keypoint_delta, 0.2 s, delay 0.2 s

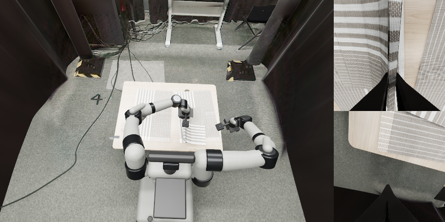R 444 1158 486, 1 100 1, -25 -1 97, 0. L 152 1185 580, 0 100 0, -100 0 6, 12. Camera 1299, 2 88 47, 100 -2 0

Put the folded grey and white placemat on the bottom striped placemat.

R500500500 L502468503512499501488499503
